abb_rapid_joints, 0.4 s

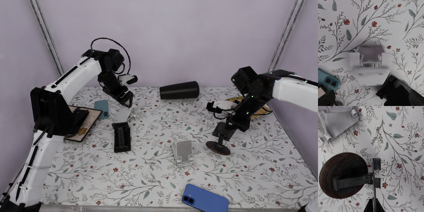R joints 23 94 80 -60 -9 -45, 318 -237 152, 20 25 -95, 92 -38 9, 3. L joints -21 143 148 -80 7 21, 488 189 138, 21 -21 -95, -69 -72 1, 94. Camera -172 1 668, 76 3 -65, 3 -100 -1
T_ROB_R: MoveAbsJ [22.5,94.5,79.9,-59.8,-9.3,-44.8], vmax, fine, tool0;
T_ROB_R: g_MoveTo 2.5;
T_ROB_L: MoveAbsJ [-20.9,142.8,148.3,-80.2,6.9,20.9], vmax, fine, tool0;
T_ROB_L: g_MoveTo 94.0;

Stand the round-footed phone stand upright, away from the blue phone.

T_ROB_R: MoveAbsJ [24.7,97.7,79.9,-42.4,0.7,-61.4], vmax, fine, tool0;
T_ROB_R: g_MoveTo 0.0;
T_ROB_L: MoveAbsJ [-21.0,142.7,148.4,-80.1,6.6,20.8], vmax, fine, tool0;
T_ROB_L: g_MoveTo 94.5;
